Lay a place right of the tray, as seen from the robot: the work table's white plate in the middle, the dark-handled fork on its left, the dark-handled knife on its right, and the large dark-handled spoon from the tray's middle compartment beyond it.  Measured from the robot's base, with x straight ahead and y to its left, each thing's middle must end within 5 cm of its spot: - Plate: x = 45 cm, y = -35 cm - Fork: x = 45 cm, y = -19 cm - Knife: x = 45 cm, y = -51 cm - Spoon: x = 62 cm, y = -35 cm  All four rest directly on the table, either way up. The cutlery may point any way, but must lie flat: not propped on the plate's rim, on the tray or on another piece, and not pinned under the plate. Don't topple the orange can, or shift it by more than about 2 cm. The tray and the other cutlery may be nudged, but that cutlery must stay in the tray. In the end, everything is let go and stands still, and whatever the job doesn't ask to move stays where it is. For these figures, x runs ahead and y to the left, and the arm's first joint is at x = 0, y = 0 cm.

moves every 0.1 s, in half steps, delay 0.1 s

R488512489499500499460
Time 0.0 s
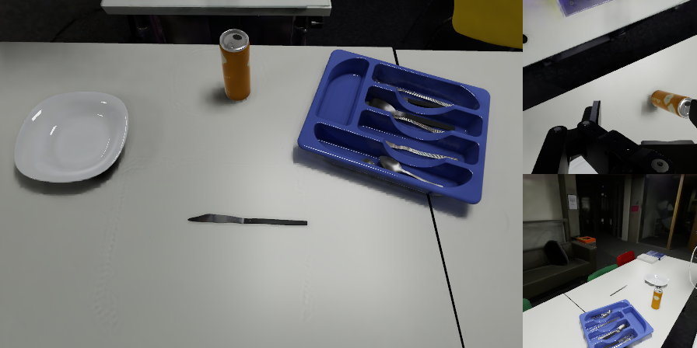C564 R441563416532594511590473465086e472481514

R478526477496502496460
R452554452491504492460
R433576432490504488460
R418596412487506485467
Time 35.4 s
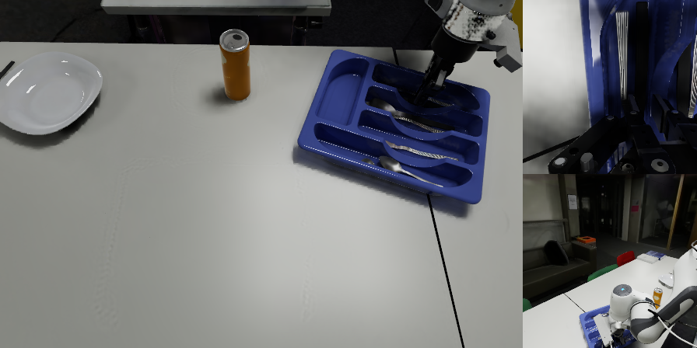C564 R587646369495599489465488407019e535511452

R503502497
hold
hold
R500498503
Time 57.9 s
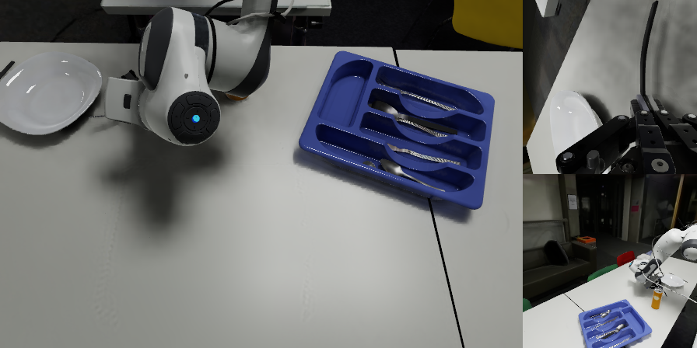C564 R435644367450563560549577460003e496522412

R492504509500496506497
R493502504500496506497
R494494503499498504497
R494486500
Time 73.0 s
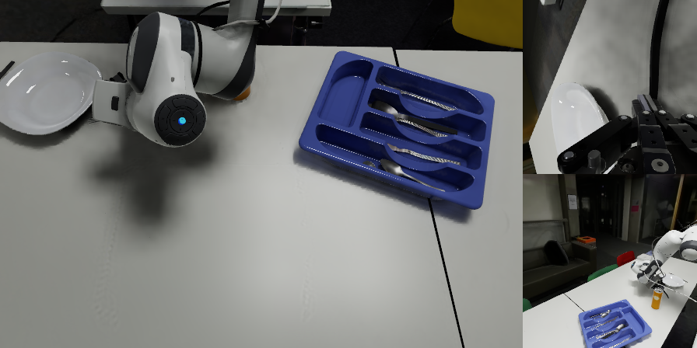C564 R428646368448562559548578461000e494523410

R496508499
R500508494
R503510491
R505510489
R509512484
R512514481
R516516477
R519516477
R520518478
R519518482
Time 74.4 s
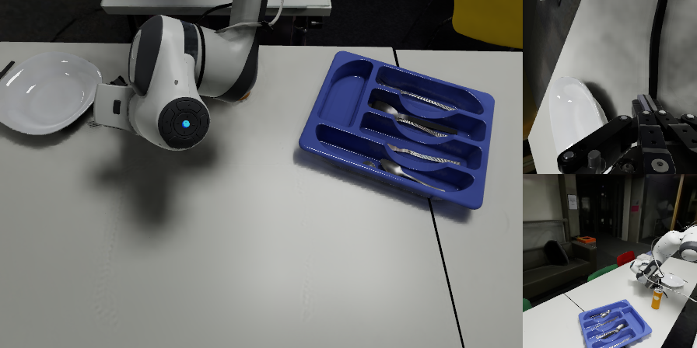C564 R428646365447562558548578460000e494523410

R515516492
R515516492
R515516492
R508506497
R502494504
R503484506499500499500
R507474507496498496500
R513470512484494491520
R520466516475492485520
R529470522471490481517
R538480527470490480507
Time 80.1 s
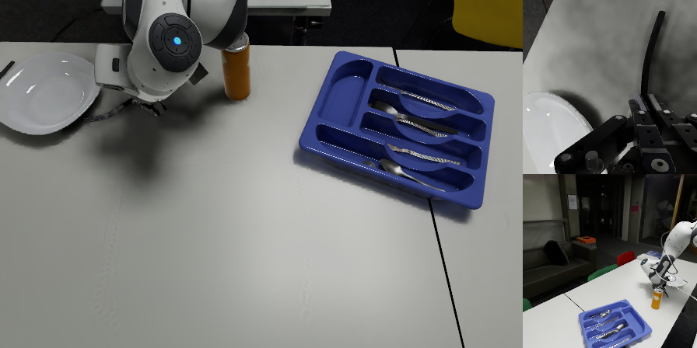C564 R430648371452579538561561450007e493509419

R499490504524504528500
R500492500525504532500
R500494494525502532500
R497494492522502532500
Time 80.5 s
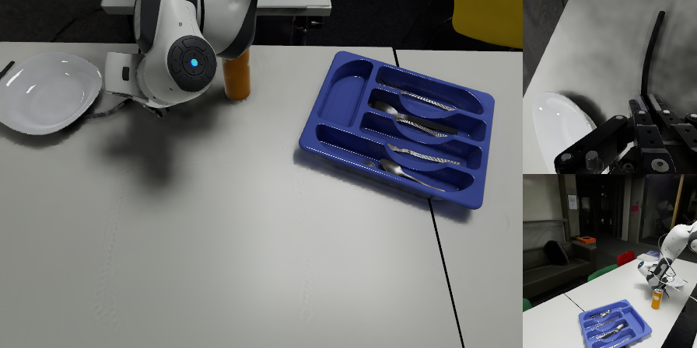C564 R430648372446571545556570455006e496513417

R496498493516502524500
R496500493511504518500
R496500493506504511500
R494500495503504508500
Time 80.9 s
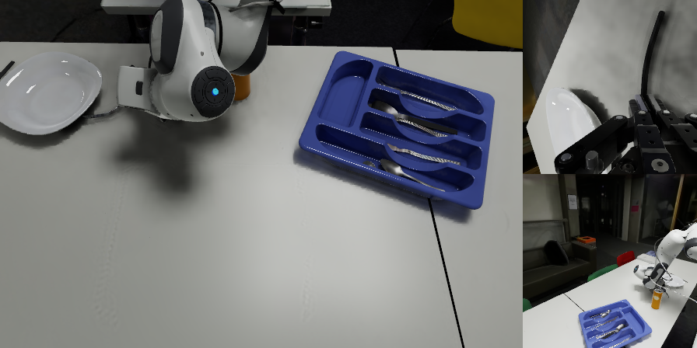C564 R430648372440563550550578461006e500518415

R496500496502504507500
R496500496502504507494
R496500496502504507494
R496500496502504507494
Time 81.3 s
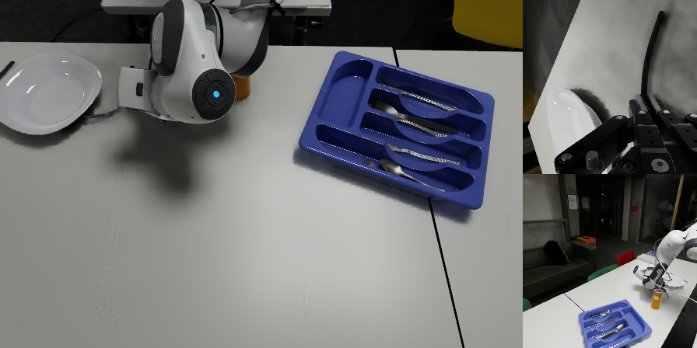C564 R430648372440562550549578461006e500519415

R496500496502504507494
R496500496502504507494
R497498497502504507494
R497494500502504507494
R497492500502504507494
R497490500502504507494
R497490500502504507494
R497490500502502507494
R497490500502502507494
R497490500502502507494
R497490500502502507494
R499490499503502506494
R499490499
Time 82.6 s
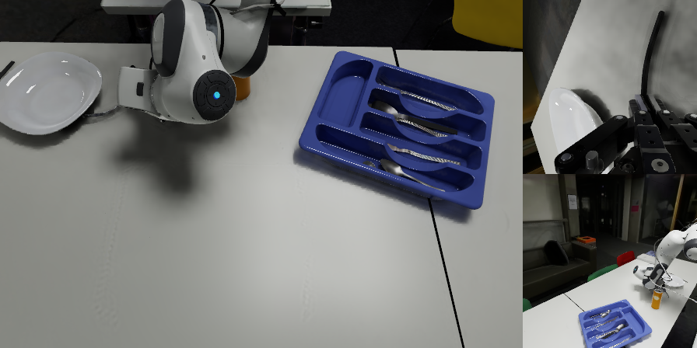C564 R430648372439561550547579461006e500519415

R500492497
R500494497
R499496499
hold
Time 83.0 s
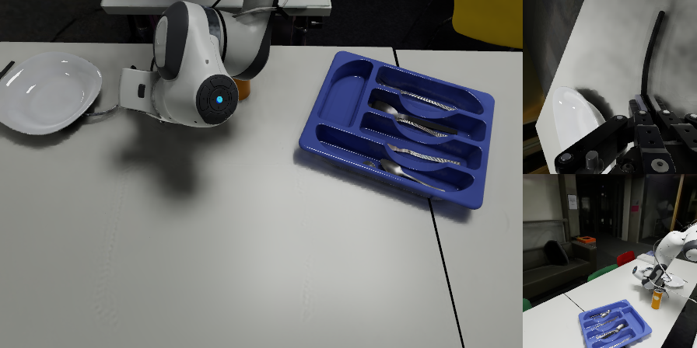C564 R430647372438560551546580461006e501520414

hold
hold
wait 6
R501502501
R501504501
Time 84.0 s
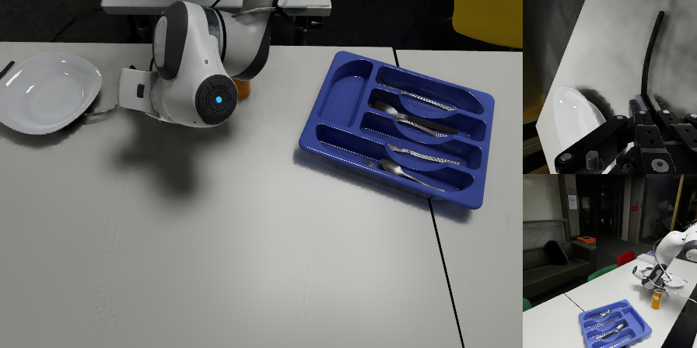C564 R430647372438560551546580462006e501520414

R503508500
R503510500
R504510498
R504512498
R508512494
R512512490
R517510488
R519512485
R521512487
R524514486
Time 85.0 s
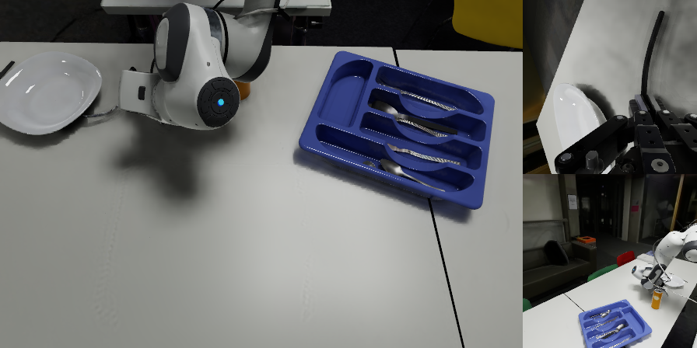C564 R430647370438559551546580462006e501521414

R522516488
R522516491
R520516494
R517518497
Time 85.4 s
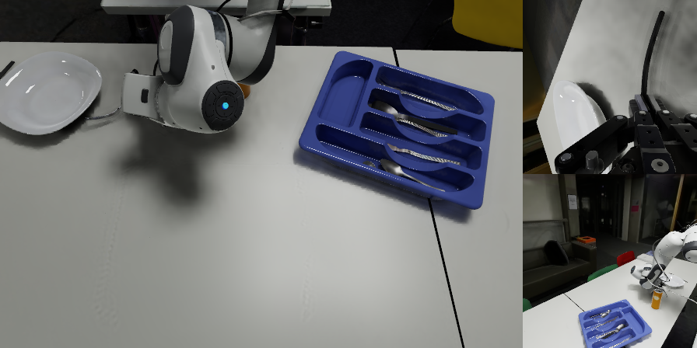C564 R432646369437559551546581462006e501521414

R514518500
R514518500
R514518500
R514518500
R511514500
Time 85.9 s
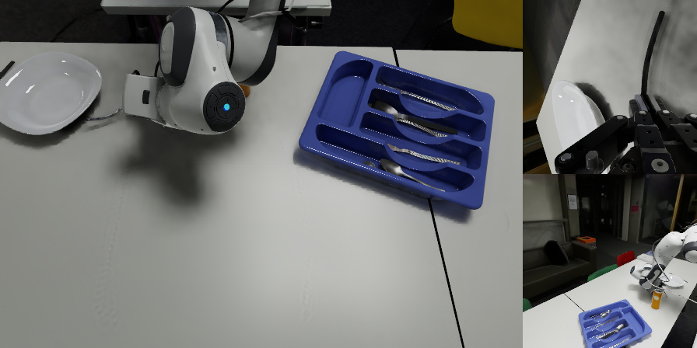C564 R432647368438559551546581462006e501522414

R507510498
R501506499
R501504499
R501504499
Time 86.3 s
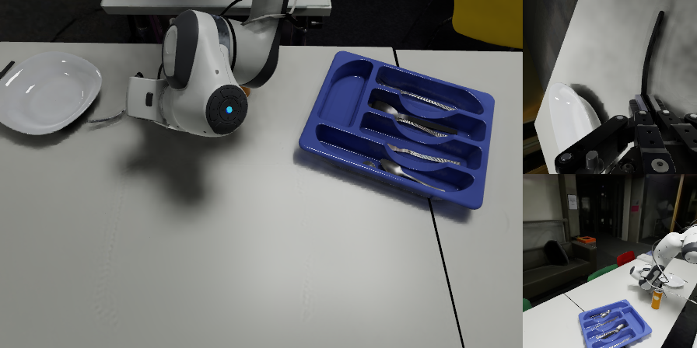C564 R434648368438560551546580462005e502522414

R501504499
R501504499
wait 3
R500494503
R499486504
R500476503496500496495
R500468503491500492495
R501460501481500482495
R502452504472500474495
R500448511465500464495
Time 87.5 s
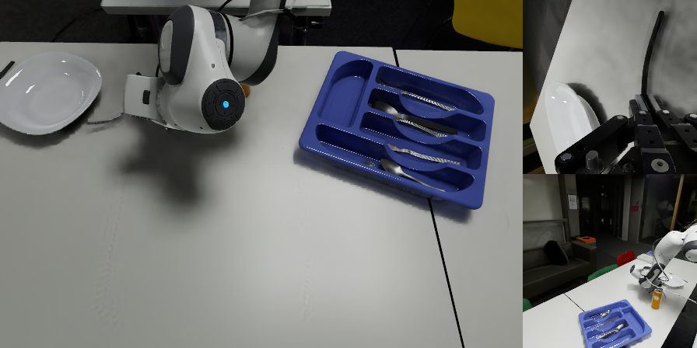C564 R434647366441564549548577458005e500519415

R502448518459500456495
R507456525456498453495
R511466529455498452495
R514474532456496453495
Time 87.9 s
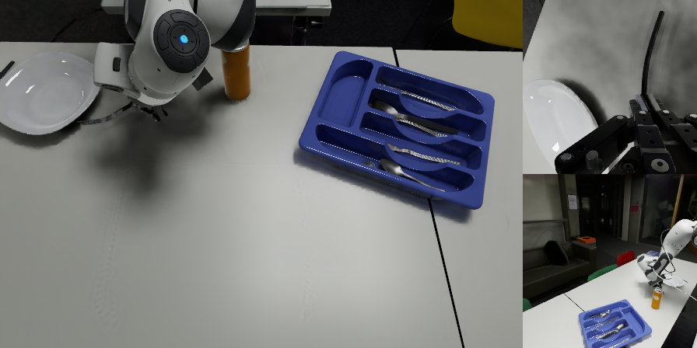C564 R433643363454582534560557443005e493506421

R517480532457496455495
R519482532460494457495
R521484530462494462495
R522482529465494467495
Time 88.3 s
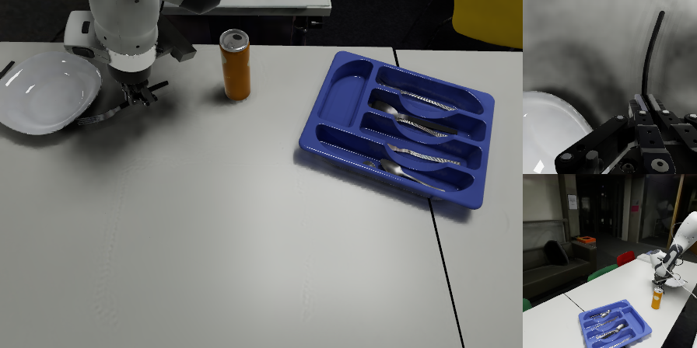C564 R432642364472595514568530433005e483496428

R522482529468492470495
R521482528469492474495
R518482525472492477495
R515482525474492478495
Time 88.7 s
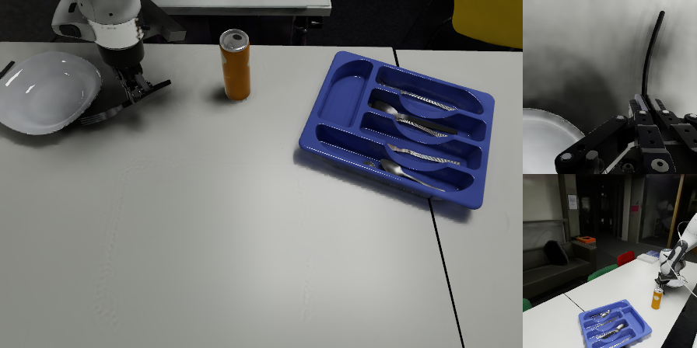C564 R434642365486599498571508430005e473491433

R512482525475492482495
R509482525477492484495
R505482527477492487495
R505482527477492487495
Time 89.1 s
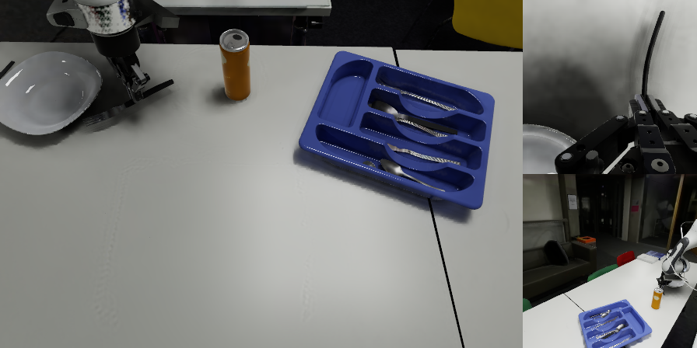C564 R435642365498599485571491430005e464489436

R501482528478492488495
R498484528477492489495
R497488530476490488495
R495498531477490489495
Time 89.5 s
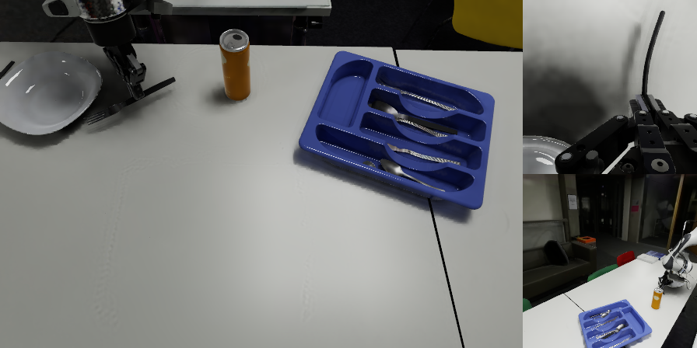C564 R436640365508596473570475432005e451489442

R495504528481492491495
R495508528478492488495
R501512525474492484495
R504514525468492481495
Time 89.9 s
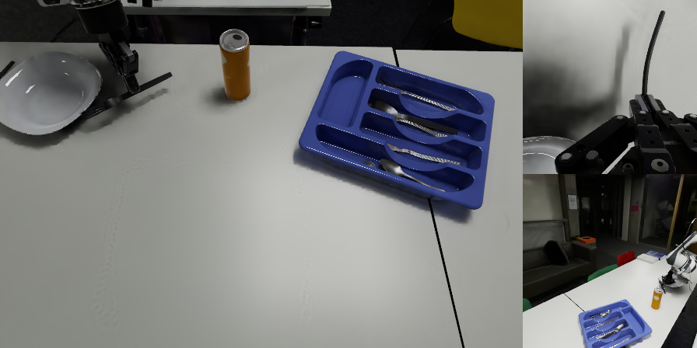C564 R434638367515591462568462437005e433492452

R507518525464490477495
R511522521462490476495
R518524516461490474495
R524526512462490476495
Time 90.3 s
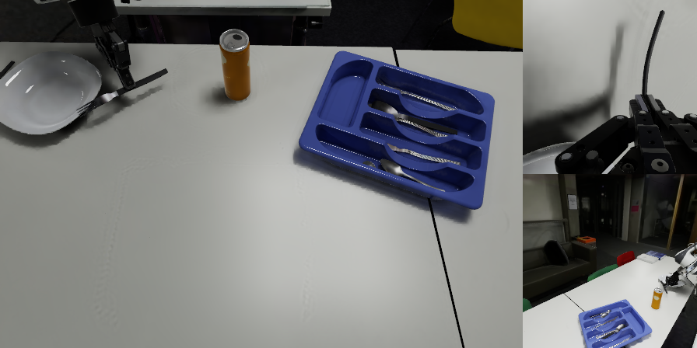C564 R432638369527581448563444446005e411505471

R530530512470490480495
R536532512477490484495
R539536514485490489514
R537540516491490492500
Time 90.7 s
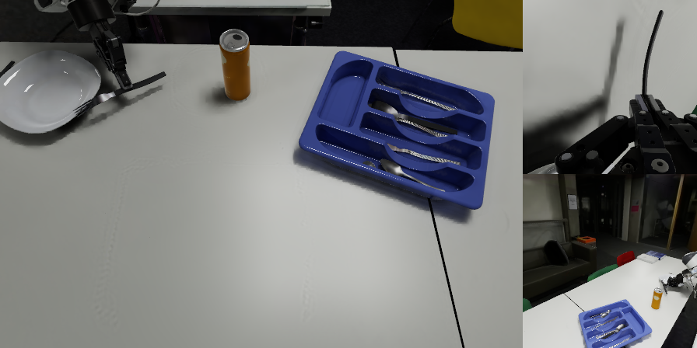C564 R430639369534568435556430457005e399522487

R536540517497488497496
R536534514500488500489
R534528513500488503485
R534524516502488504492
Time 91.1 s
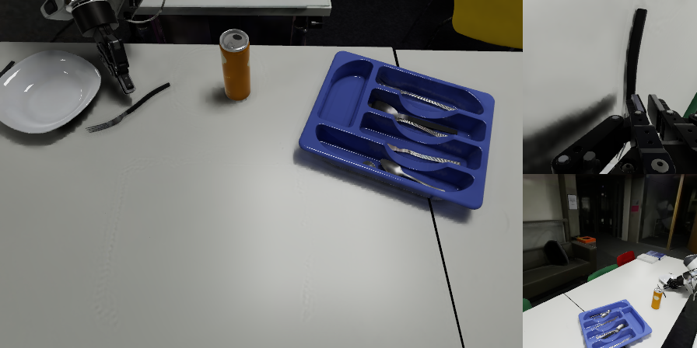C564 R431642369536564432553426459008e396530491

R500500500500500500500
R500500500
R504500501
R522506509
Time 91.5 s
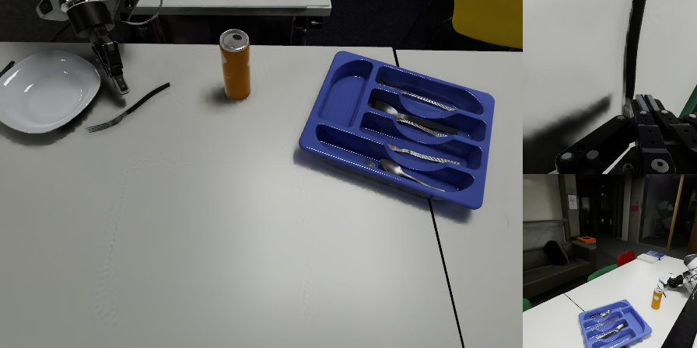C564 R428641367535563430552425458004e396531492

R533512512503492500496
R536514514503492500514
R536514514503492500500
R533514514504492501500
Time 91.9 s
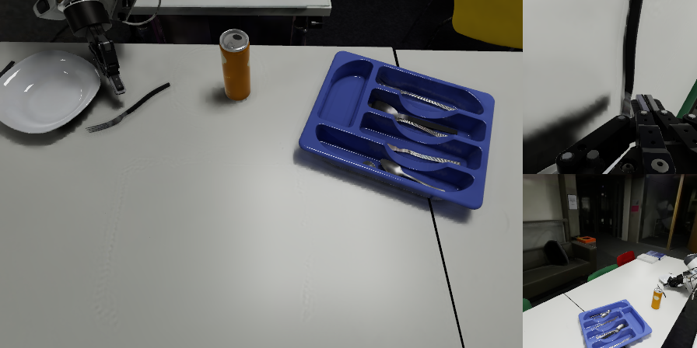C564 R428640367535562430551425459008e396531493

R523514513504494501491
R513512509504496501486
R503508506503498503489
R499504504
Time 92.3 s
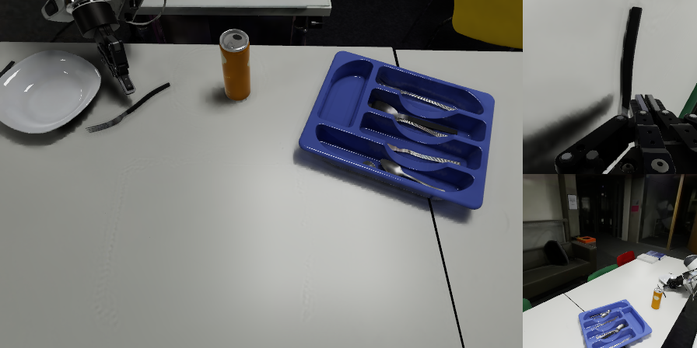C564 R432641368537562431552425460004e396532492

R494502503
R494500503
R494500503
R494482503501500501490
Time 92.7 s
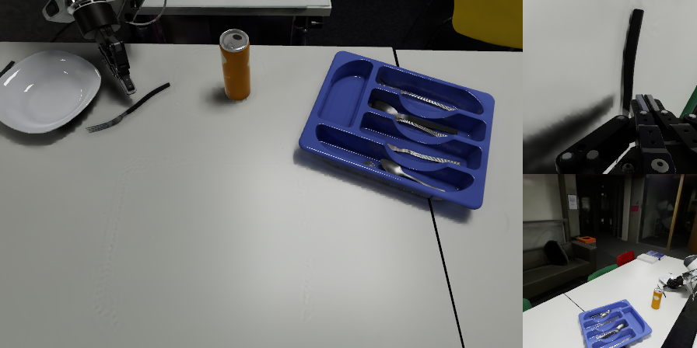C564 R432642368537563431552425460004e396531492

R496462502
R500440500503502500500
R503422500
R503430503507508498500
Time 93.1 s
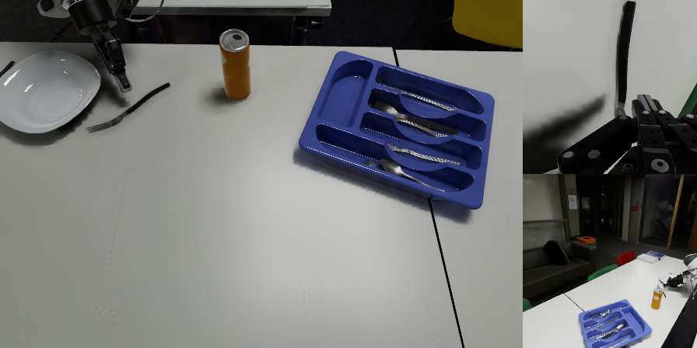C564 R431638367536563431553426459000e397528491

R503444508511512497500
R503460508515516495500
R499470507515520495500
R496476502518524495500
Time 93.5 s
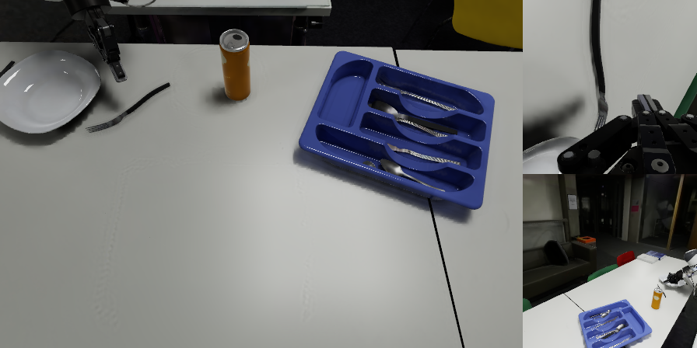C564 R431630367533566432549427452000e401519490

R496480499521528495500
R497484494524532495500
R497486492525534496500
R497488492527536498500
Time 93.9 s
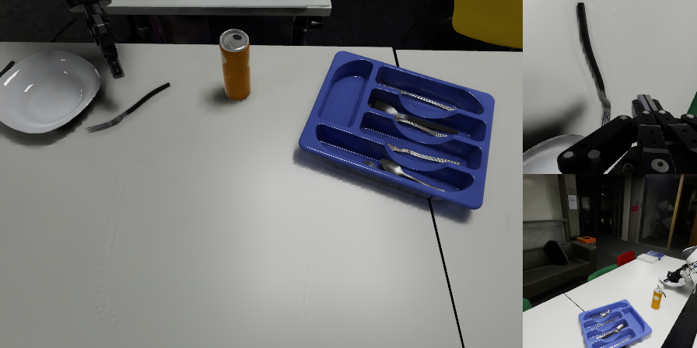C564 R431628366526572435539431439000e405512485

R494488492527536498500
R490488490527536498500
R485488489527538498500
R484490488525538496500
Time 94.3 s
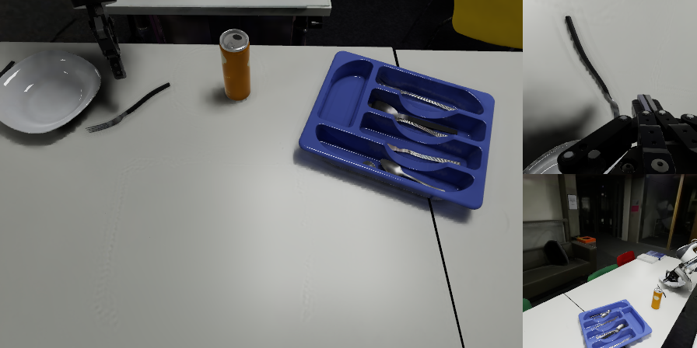C564 R432627365517579442526439425000e412504474

R484492488527538498500
R484496488527538495500
R485496486527536495500
R485490484524536495500
